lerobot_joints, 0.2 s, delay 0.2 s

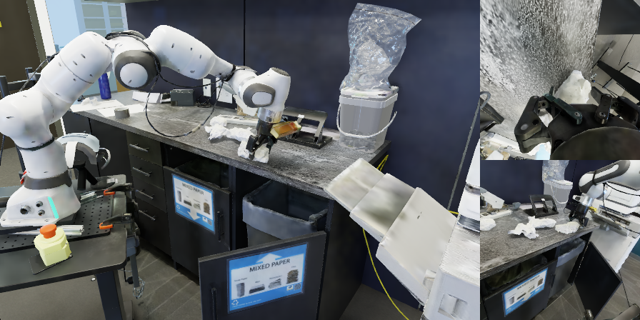R joints -17 51 26 -72 -7 114 -113, 718 61 21, -12 23 -97, -89 -46 0, 88. Camera 315 -1036 493, 26 88 -39, 96 -28 0
{"j1.pos": -16.6, "j2.pos": 50.6, "j3.pos": 25.6, "j4.pos": -72.1, "j5.pos": -7.1, "j6.pos": 113.5, "j7.pos": -112.8, "grip.pos": 100}

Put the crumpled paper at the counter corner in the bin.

{"j1.pos": -16.6, "j2.pos": 50.7, "j3.pos": 25.6, "j4.pos": -71.9, "j5.pos": -7.1, "j6.pos": 113.5, "j7.pos": -112.8, "grip.pos": 54}
